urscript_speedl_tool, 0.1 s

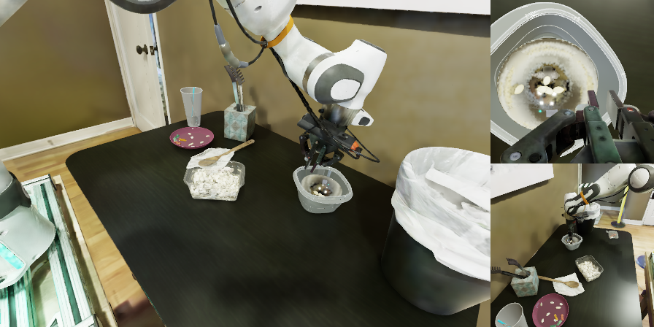R 219 402 593, -15 98 11, -79 -18 59, 16. Camera 519, 3 56 83, 100 -5 0

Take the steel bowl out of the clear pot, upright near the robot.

speedl(in_tool([0.015, 0.009, 0.000, -0.02, 0.04, 0.02]), a=5)
rq_move(208)
